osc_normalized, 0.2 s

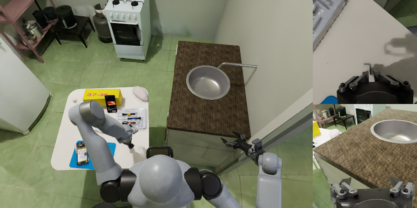R 294 -435 242, 74 34 -58, 41 -91 -1, 90. L 313 205 17, -1 0 -100, -77 -64 0, 12. Camera -110 8 1317, 52 -1 -85, -4 -100 -2

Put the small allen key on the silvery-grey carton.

[0.000, 0.000, 0.000, 0.000, 0.000, 0.000, -1.00, 0.001, 0.000, -0.023, 0.004, -0.001, 0.000, 0.79]
